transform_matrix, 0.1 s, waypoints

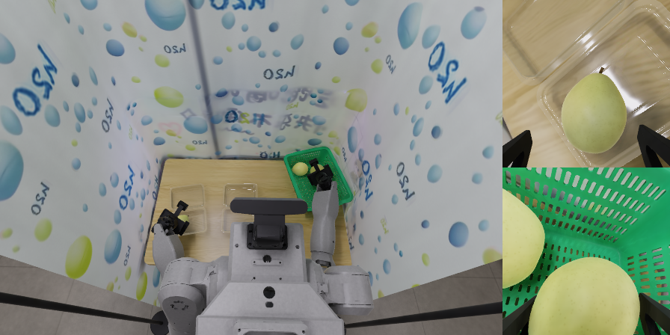R 670 -301 51, 76 2 -65, 34 -86 37, 79. L 346 404 104, 47 1 -88, -44 -86 -24, 84. Camera -115 30 1343, 53 2 -85, 3 -100 -1
right matrix: 0.555 0.338 0.760 0.670 0.504 -0.863 0.015 -0.301 0.661 0.375 -0.650 0.051; gripper: 0.079
left matrix: 0.767 -0.441 0.466 0.346 -0.503 -0.864 0.010 0.404 0.398 -0.243 -0.885 0.104; gripper: 0.084

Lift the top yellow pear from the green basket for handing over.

right matrix: 0.555 0.340 0.759 0.670 0.506 -0.862 0.016 -0.300 0.660 0.375 -0.651 0.051; gripper: 0.074
left matrix: 0.762 -0.439 0.475 0.348 -0.500 -0.866 0.001 0.402 0.411 -0.239 -0.880 0.108
